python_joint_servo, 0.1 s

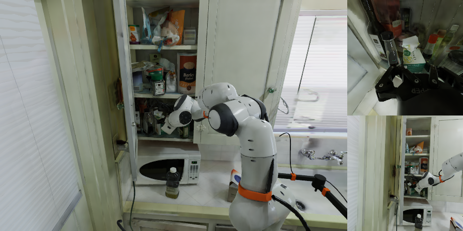R joints -7 16 -2 -97 -140 181 -39, 772 -62 476, 90 -13 -41, -15 -99 -2, 67. Camera -240 526 978, 77 -52 -37, -55 -83 0
arm.servo_j([-0.120, 0.277, -0.038, -1.693, -2.443, 3.153, -0.686])
arm.gripper.move(0.067)

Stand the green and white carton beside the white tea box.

arm.servo_j([-0.047, 0.082, -0.108, -1.963, -2.308, 3.055, -0.804])
arm.gripper.move(0.028)
